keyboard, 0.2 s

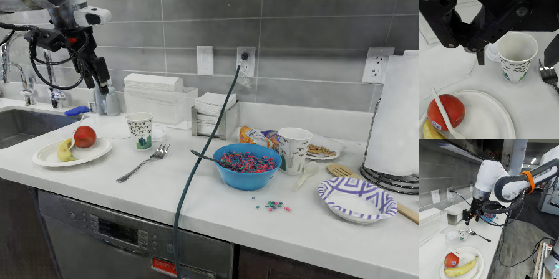R -316 149 724, 8 97 23, 76 9 -65, 73. Camera 366, 0 39 92, 100 1 0

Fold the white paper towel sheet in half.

> a12 f3 w17 q2 l1 x9
